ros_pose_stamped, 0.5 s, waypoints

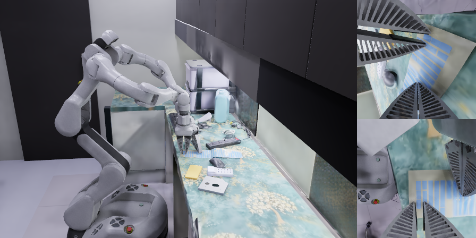R 452 -61 24, 1 0 -100, 100 4 1, 14. L 545 -23 15, 40 -68 -61, -32 53 -79, 0. Camera 618 -1758 854, -11 93 -34, 99 12 0
right_pose: {position: {x: 0.4516, y: -0.0608, z: 0.0235}, orientation: {x: 0.693, y: 0.721, z: 0.001, w: 0.002}}
right_gripper: {position: 0.0140}
left_pose: {position: {x: 0.5448, y: -0.0232, z: 0.0149}, orientation: {x: -0.239, y: 0.866, z: -0.423, w: 0.116}}
left_gripper: {position: 0.0000}

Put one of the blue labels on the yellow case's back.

right_pose: {position: {x: 0.4515, y: -0.0581, z: 0.0243}, orientation: {x: 0.691, y: 0.723, z: 0.003, w: 0.000}}
right_gripper: {position: 0.0152}
left_pose: {position: {x: 0.5438, y: -0.0222, z: 0.0131}, orientation: {x: -0.239, y: 0.867, z: -0.422, w: 0.116}}
